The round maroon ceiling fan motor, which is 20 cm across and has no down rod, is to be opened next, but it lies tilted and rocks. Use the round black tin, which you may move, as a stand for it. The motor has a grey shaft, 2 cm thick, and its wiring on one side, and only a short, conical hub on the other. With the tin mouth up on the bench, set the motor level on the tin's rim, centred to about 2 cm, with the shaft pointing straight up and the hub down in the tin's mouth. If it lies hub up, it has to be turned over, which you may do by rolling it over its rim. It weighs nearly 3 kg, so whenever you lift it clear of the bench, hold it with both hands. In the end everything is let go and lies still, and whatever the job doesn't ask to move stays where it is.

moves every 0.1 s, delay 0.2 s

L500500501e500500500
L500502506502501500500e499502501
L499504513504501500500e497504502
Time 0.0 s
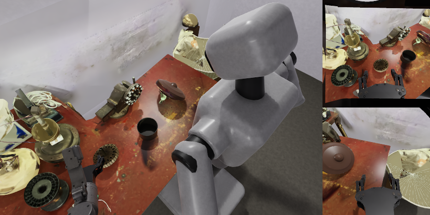C556 R568695470425558531537498593073e643675377 L434666301467557575592501539072e524657227

L499505519505501499500e496507504
L500506524507502498500e494508505
L501506531509503498500e493510506
L501508536510502498500e492511507
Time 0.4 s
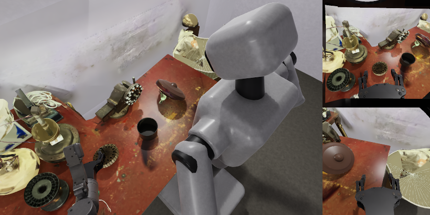C556 R568695470425558531537498593073e643675377 L434668307469553579592498538072e524659228

L502507541511502497500e491512508
L505506546512503496500e489513509
L507505550513503496500e488514510
L509505552513502494500e488514511
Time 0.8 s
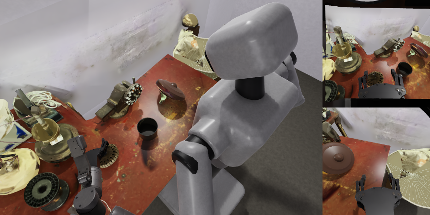C556 R568695470425558531537498593073e643675377 L434670322472542587593490535072e521664231

L512504554513502493500e487514512
L515503555513502492500e486514513
L519503556513502490500e486514514
L522504556512502489500e485514515
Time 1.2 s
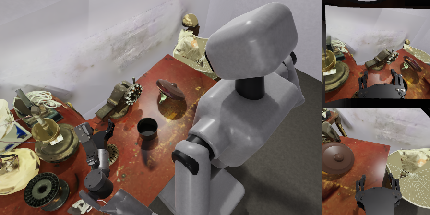C556 R568695470425558531537498593073e643675377 L437672343477526594592476530072e516669235

L526505555510502488500e484513515
L530506553508502486500e484512516
L533508551506502485500e484511516
L537510548505502485500e484510516
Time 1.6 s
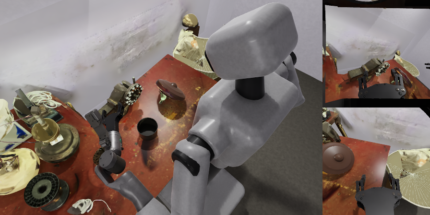C556 R568695470425558531537498593073e643675377 L446674365481514597587456523072e510675241

L541513545502503485500e484509516
L544516541500503484500e484508516
L546517536498503485500e485507516
L549521531495504486500e486506515
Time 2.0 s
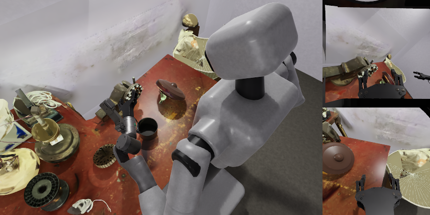C556 R568695470425558531537498593073e643675377 L460678384486512598575437519072e504679247

L550522525494505487500e486505514
L549523520493505488500e486503513
L547525515492505489500e487503512
L546525510492505491500e489502511
